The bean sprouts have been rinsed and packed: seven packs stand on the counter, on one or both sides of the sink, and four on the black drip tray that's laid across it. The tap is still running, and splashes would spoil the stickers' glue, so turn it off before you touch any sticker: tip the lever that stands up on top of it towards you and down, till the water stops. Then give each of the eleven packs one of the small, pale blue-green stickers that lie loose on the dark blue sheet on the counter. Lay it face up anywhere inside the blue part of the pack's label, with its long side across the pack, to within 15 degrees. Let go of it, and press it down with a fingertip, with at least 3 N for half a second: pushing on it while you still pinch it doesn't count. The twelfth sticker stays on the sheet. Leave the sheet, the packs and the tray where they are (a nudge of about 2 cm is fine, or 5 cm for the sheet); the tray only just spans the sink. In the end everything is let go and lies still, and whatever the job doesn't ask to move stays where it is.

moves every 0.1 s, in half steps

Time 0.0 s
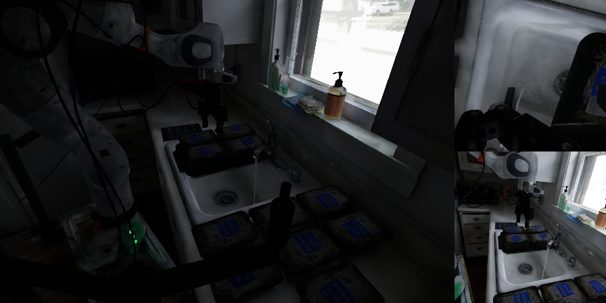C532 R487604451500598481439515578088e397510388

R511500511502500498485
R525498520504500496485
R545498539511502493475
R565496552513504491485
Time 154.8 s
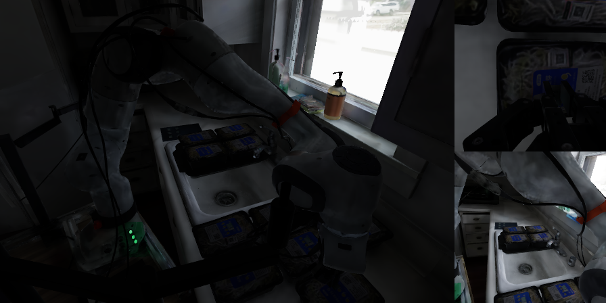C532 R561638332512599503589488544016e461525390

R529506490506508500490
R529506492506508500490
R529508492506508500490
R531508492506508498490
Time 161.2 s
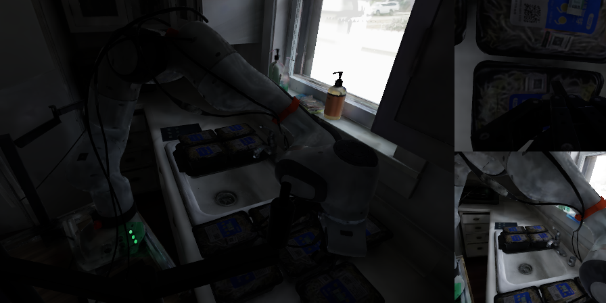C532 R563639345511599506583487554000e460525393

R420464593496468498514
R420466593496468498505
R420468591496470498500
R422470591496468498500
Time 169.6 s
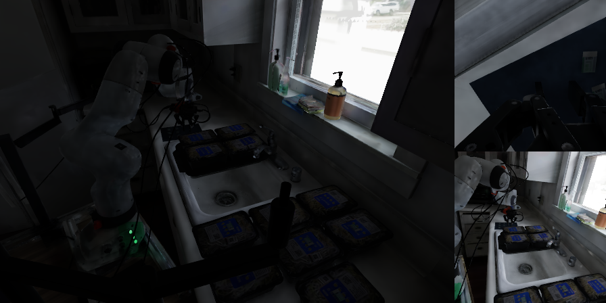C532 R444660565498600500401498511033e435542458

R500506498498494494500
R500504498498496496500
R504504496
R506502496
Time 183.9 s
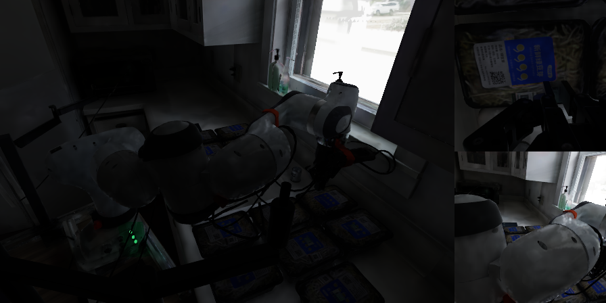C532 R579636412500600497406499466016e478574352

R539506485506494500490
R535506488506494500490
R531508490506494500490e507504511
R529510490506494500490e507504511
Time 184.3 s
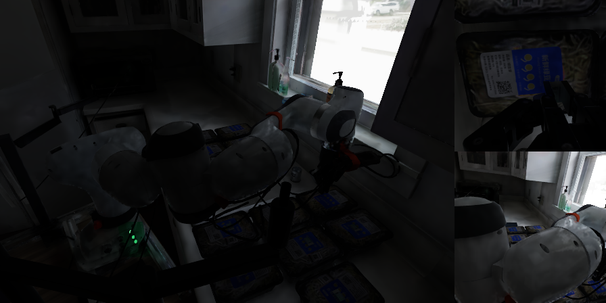C532 R582638411500600497406499465016e479575353

R527510490506496500490
R525506490506496500490
R525502490506496500490
R523498492506496500490
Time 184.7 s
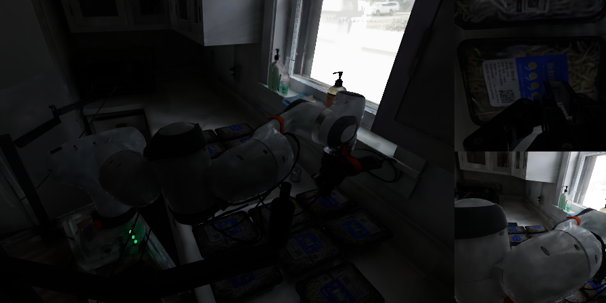C532 R584641409501600497406500465016e479575353

R520496495506496500490
R518492497506496500490
R516492499506496500490
R516492499506496502490
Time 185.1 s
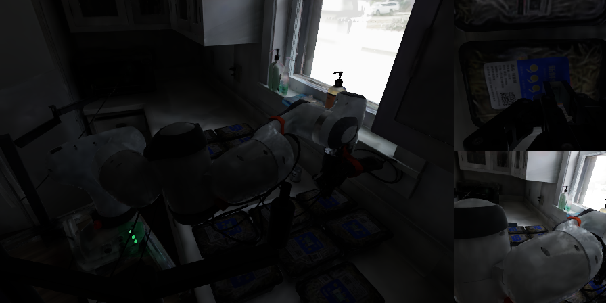C532 R584641409501600497407500464016e479575353

R514492499506496502490
R512494501506496502490
R506496502
R500498506
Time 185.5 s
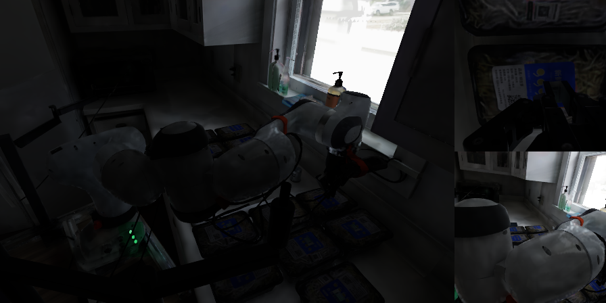C532 R587640408501600498407500463016e480576354

R496500506
R494500506
R494500504
R494498502
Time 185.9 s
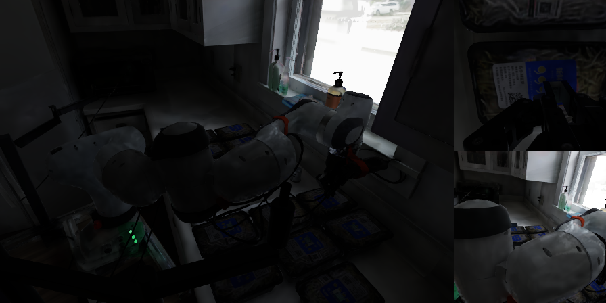C532 R586640409500600500407500463016e480576355

R496498500
R496498498
R496498496
R496500496
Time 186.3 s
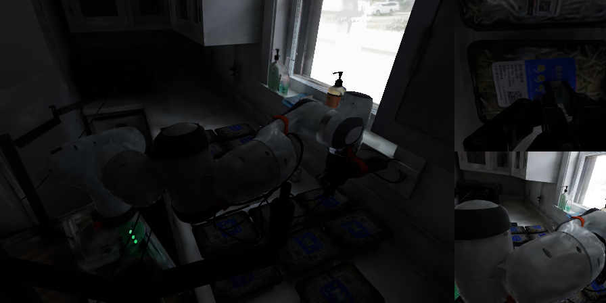C532 R586640409500600500407500463016e480576354

hold
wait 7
R502506502
R504512502
R506516502
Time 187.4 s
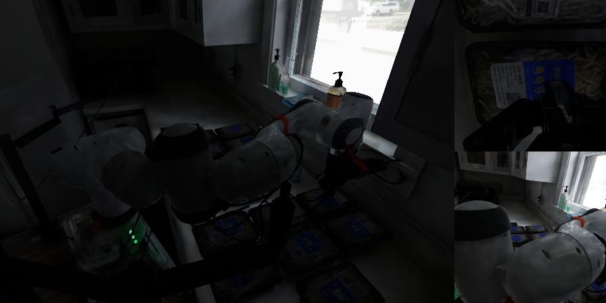C532 R586641409499600500407500463016e480577354

R508520503
R510520501
R510520499
R512518499
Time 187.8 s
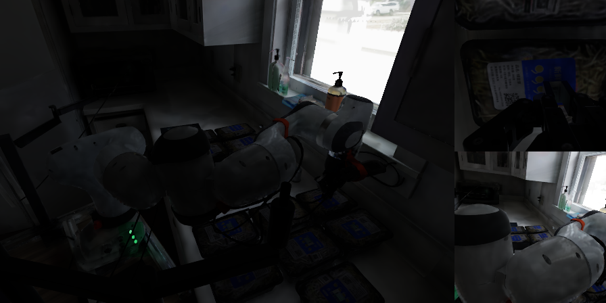C532 R585643409498600501407499463016e480578354

R512516497496500496490e502488506
R514512497496500496490e502484506
R514510497496500496490
R512504497494500496514
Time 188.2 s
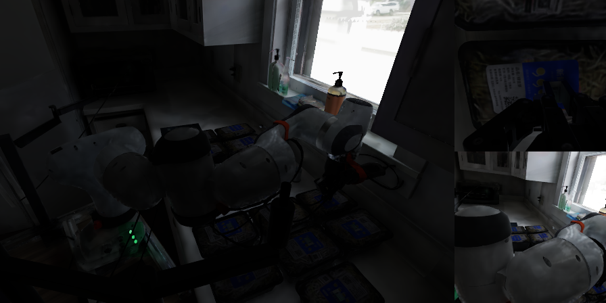C532 R585645409498600502407499463016e480578354

R512498497494500496511
R512490497494500496511
R508482497494500496500
R504478496
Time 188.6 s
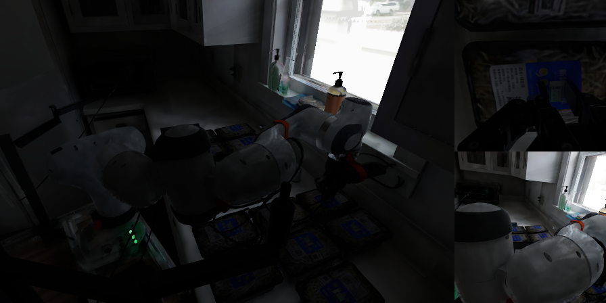C532 R586644409500600501407500463027e480577354

R502478496
R498486496498500500473
R496494496498500500473
R496504496498500500477
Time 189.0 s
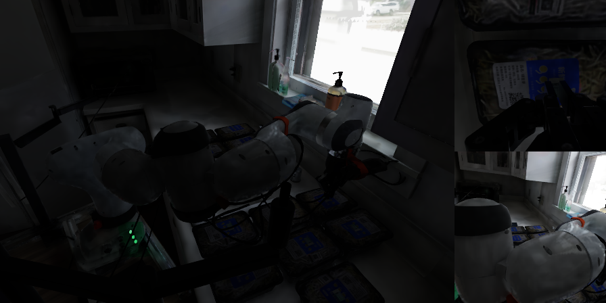C532 R587642409500600501407500463007e480576355

R496512496498500500488
R498516496
R498518496
R498518498
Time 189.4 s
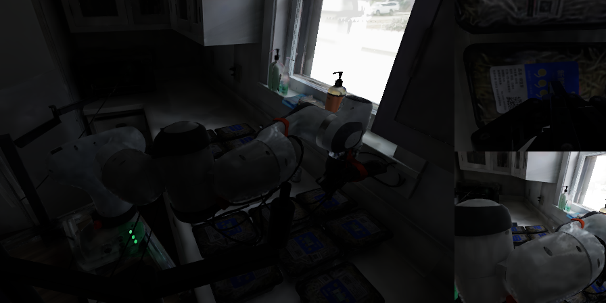C532 R586643409500600500407500463000e480576355

R500518500
R500518502
R500518502
R500518502
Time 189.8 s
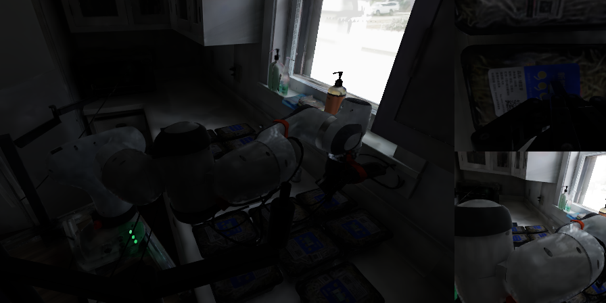C532 R586645409500600500407499463000e480576355

R500520502
R500522502
R500522502
R500522502e498500496
R500522502e498500496
R500522502
R500522502
R500522502
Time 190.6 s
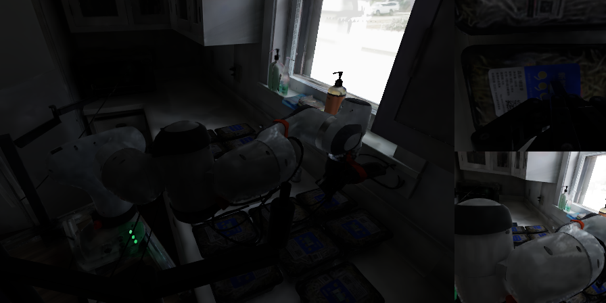C532 R586645409500600500407500463000e480575355

R498522502
R498522502
R498522502
R494504506
R489484509
R476474522500496502500
R466466534500492502500
R451458545498486502500
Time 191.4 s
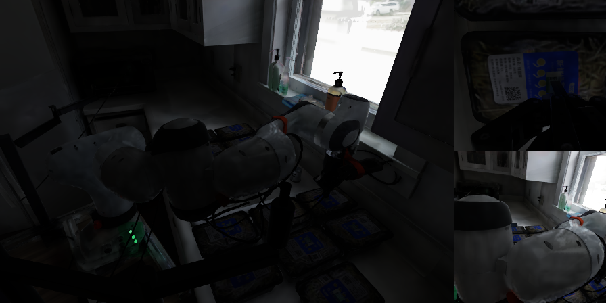C532 R584642413499600501408500461000e480574355

R438454552496480502500
R428454555496480502514
R424454553496482502500
R425456549496484502500
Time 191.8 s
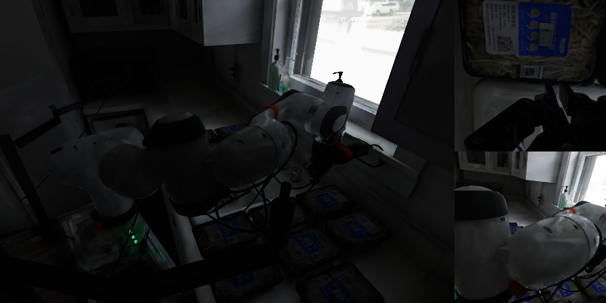C532 R576636423498600501413499452014e479570355

R425458549496484502494
R425460549496486502493
R427460549496488502500
R426460551496488500500
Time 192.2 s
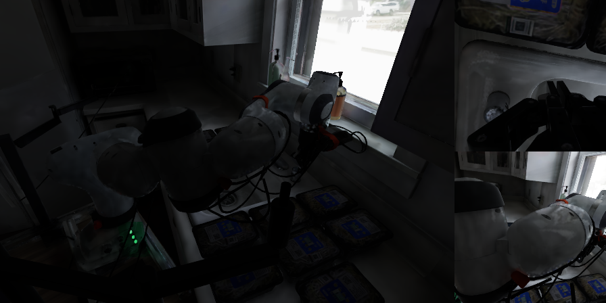C532 R566632433497600501418498443007e478568355

R426458551496490500500
R427458549496490500500
R427460549496490500508
R428460551496490500508
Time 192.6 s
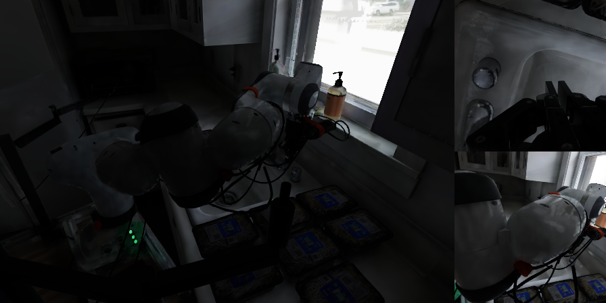C532 R556627442495600501423497437013e478565355

R430462551496490500505
R432462554496490500500
R432462556496488498500
R434462556496490498500
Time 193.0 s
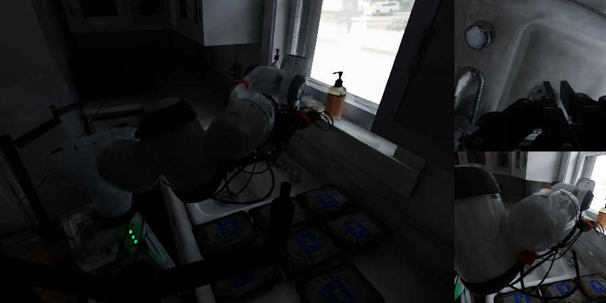C532 R546624452494600501428496431015e478564357

R434464556496490498508
R434464556496490498508
R434466554496490498505
R434468556496490498500
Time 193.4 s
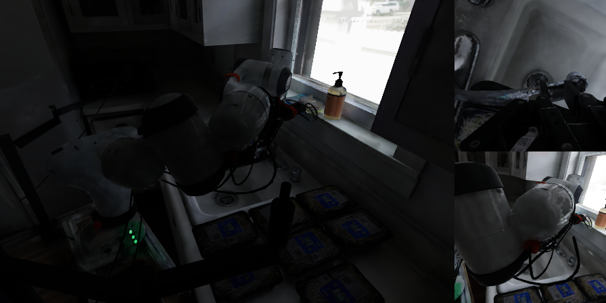C532 R535621462493600501434496425024e479562360

R434468556496490498500
R436470554496490498500
R436472554496490498508
R436474556496490498508
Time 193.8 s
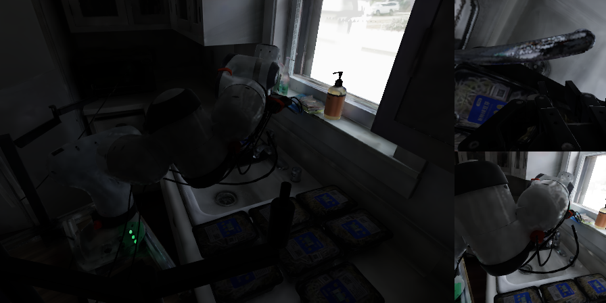C532 R525620472492600500440495420029e481561365

R436476556496490498505
R436478556496490496500
R436478556498488496500
R438480556498490496500e512496537
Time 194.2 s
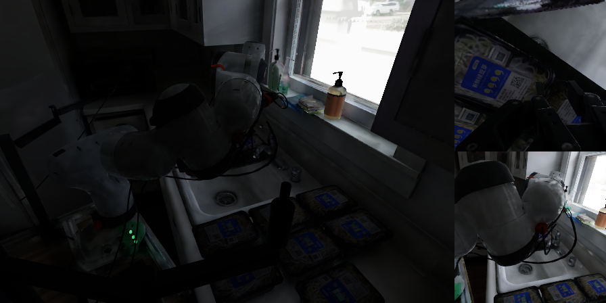C532 R515619481491600499446494416032e483560370

R438482558498490496508
R436486560500490498508
R438488558500490498505
R438492560500490498500
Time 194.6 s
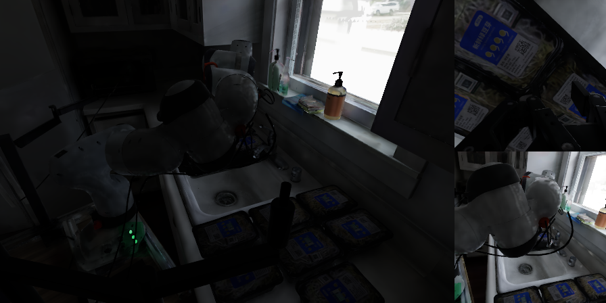C532 R503620492491600497454493411040e485560377

R438494562502490498500
R438498562502490498500
R438504564502490500500
R439508568504490500500
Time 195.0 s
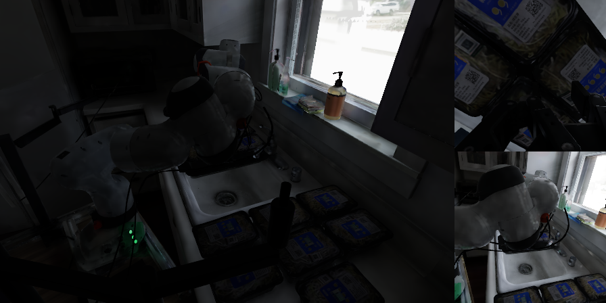C532 R493621500490599496462493408040e487561385

R441508568504490500500
R441510570504490500500
R441510570504490500500
R445510572504492500500
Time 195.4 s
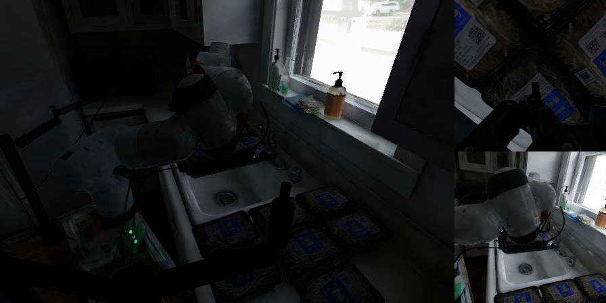C532 R483624508489599495469492405040e488561392

R447510575506492498500
R449510577506490498500
R451512577506490498500
R451514579506490498500
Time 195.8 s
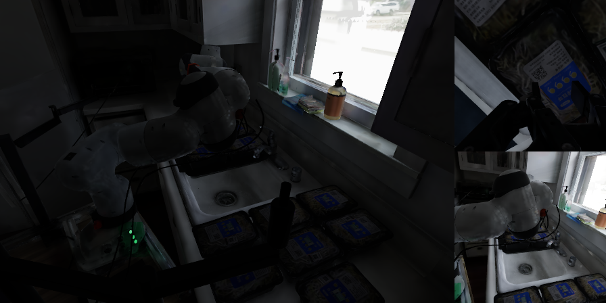C532 R471628518488599495477492403040e488562402

R452516581506490498500
R454516581506490498500
R454518583506488496500
R452520585506488498500
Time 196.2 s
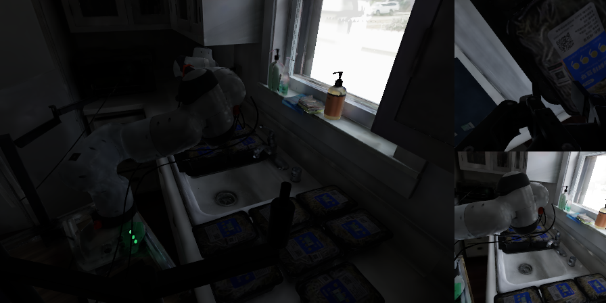C532 R461632527487599495483492402040e487564413

R452522585506488498500e491534580
R450524585508486499500
R448528587508486501500
R448528585508484503500
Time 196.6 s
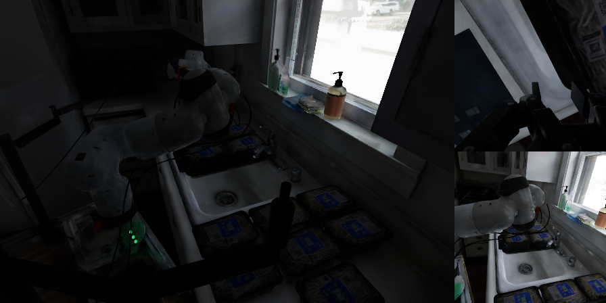C532 R452636535488599494489493401040e485566422

R448530585508484503500
R448530585508484501500
R448530585508484501500
R446532585506484500500
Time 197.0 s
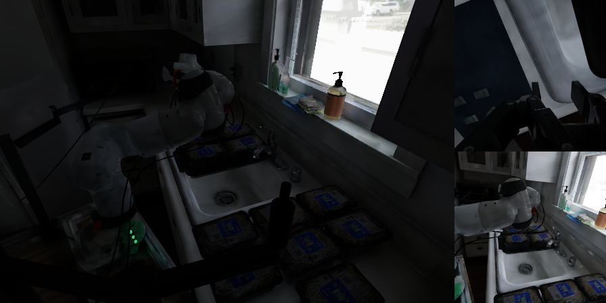C532 R442641546487599495499494400040e481570434

R446532587506484500500
R446534585506484500500
R446536587508484501500
R444538584508484501500
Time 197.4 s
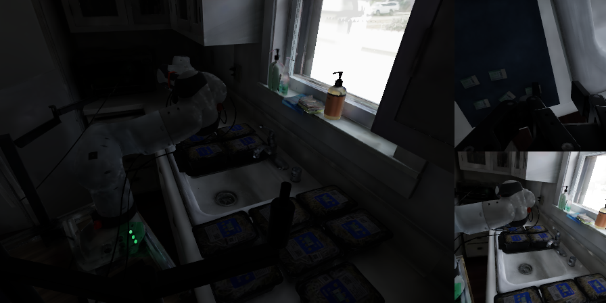C532 R432646555487599495507496400040e475573444

R446540583506484500500
R444542582506484500500
R442544584506484500500
R444544580506486500500
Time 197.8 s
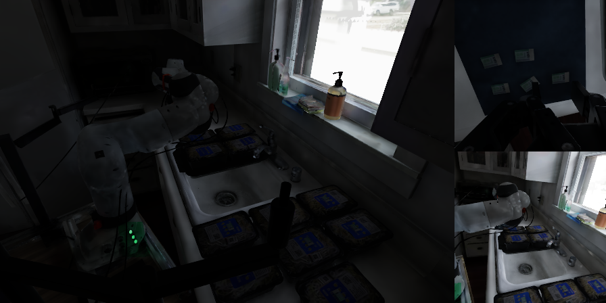C532 R423651565487599495515497401040e468576454

R462534564504490500500
R468534556504490500500
R477532551504488500500
R479532547504488500500
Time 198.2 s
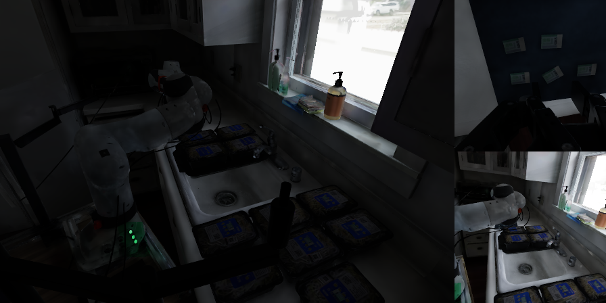C532 R417654571486599496520498402040e461579460

R477532543504490500500e458518533
R484528535504494498500e466512526
R486528529502494498500
R488522523
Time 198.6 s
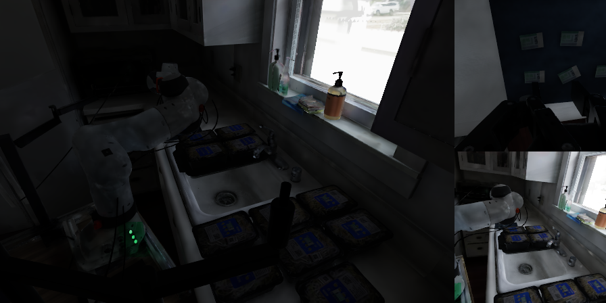C532 R415657574487599497524500403040e458580463

R489520521
R487522519500496500500
R485524519
R483526519500496502500
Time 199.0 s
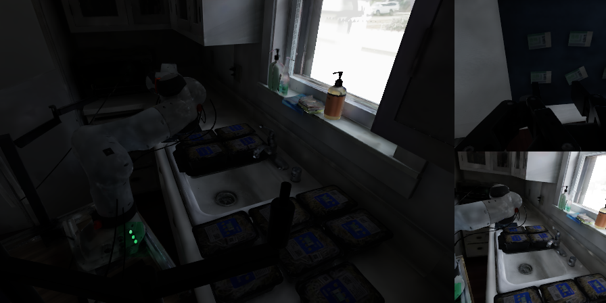C532 R414658576488599497525500403040e456581464

R485524517
R487522513e483508511
R489520509e487506509
R492518505
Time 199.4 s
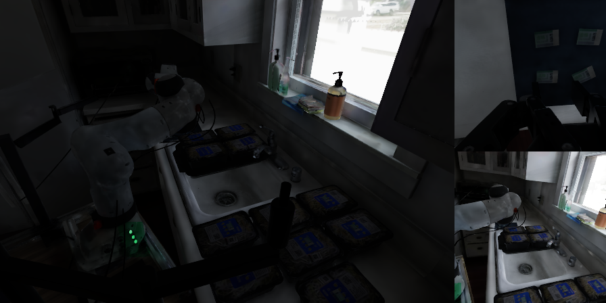C532 R413660578487599497526500403040e454581465

R494512504
R494510504
R494508504
R496506504
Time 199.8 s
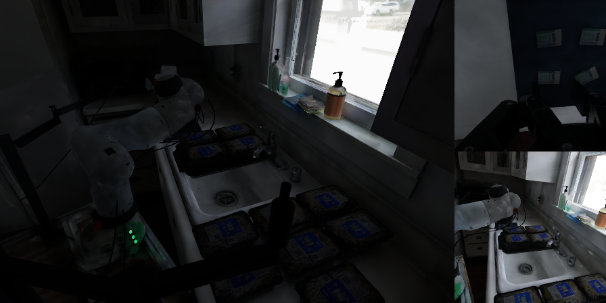C532 R412661578487599497526500404040e453582466

R498504502
hold
hold
hold
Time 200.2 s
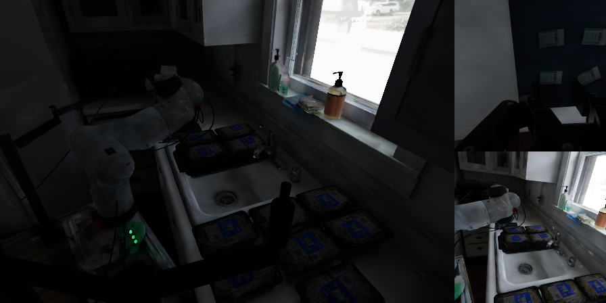C532 R412661578487599496526500404040e452582466

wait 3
R498504502
R498508504
R497512508
R495516510
R493518510
R493518508
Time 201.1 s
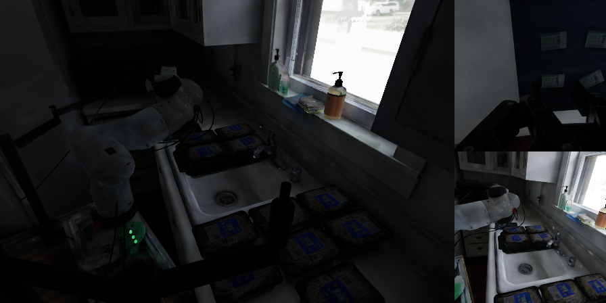C532 R412663579487599496526500404040e452582467

R496516506
R498514506
R498512506
R498512506e494496504
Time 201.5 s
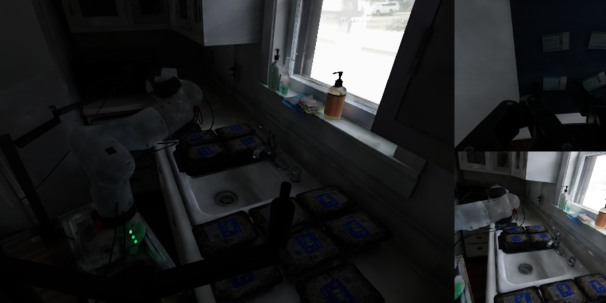C532 R412664579487599496526500404040e451583467

R498514504e494496504
R498514502
R502510500
R502514498
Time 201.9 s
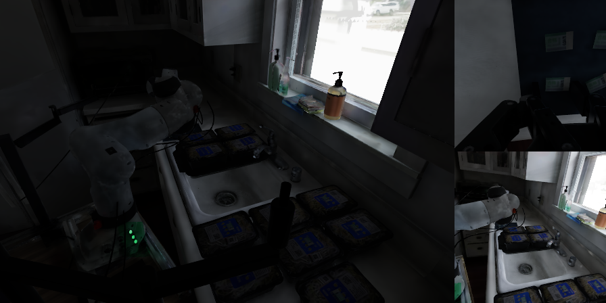C532 R412665579485599496526500403040e451583467

R502514498
R502516498
R502516498
R502516498
R502514498498500496460
R502514498498500496460
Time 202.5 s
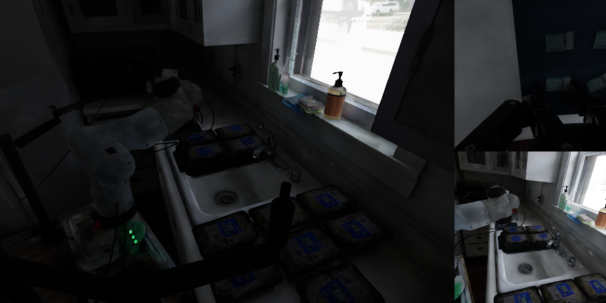C532 R412665580485599496526500403030e451583467

R502516496498500496465
R502516496498500496475
R502514496498500496475
R502514496498500496475
R502514496
R502514496
R502514496
R502514496
R504500496
R506486494500500498490
R521470489
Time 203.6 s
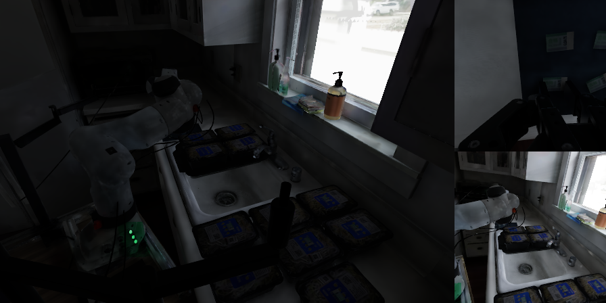C532 R412665580486599497526500403025e451582467

R535454482
R556442472500498498490
R567432458500494498490
R574432447498494498490
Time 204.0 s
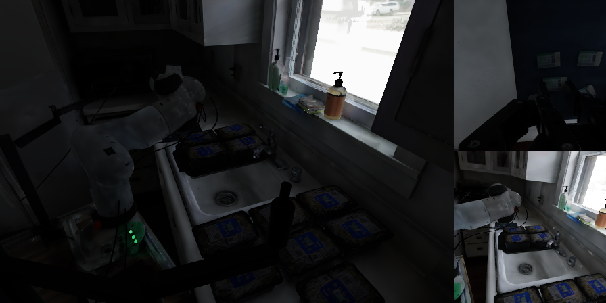C532 R420659579486599498526502403025e455579464

R576434439498494498490
R574440437498494498490
R572444437498494498490
R572446437498492496490
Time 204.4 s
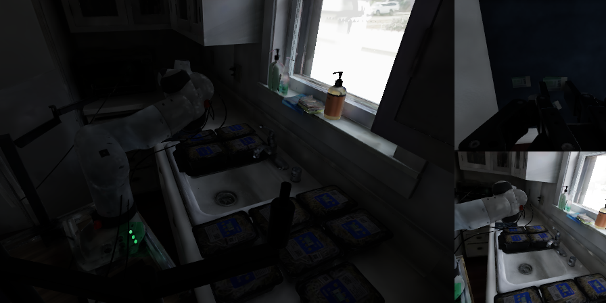C532 R433653574487599499527502404025e463575458

R570446439498492494490
R572446439498492494490
R572446439498494494490
R572448439498494494490
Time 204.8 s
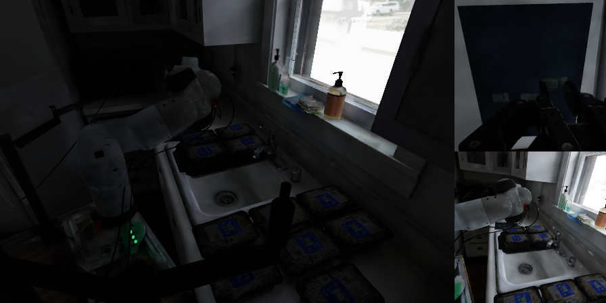C532 R445648568488599499530502404025e469571451

R574450437498494494490
R576450437498494494490
R574450439500494494490
R576450439500494494490
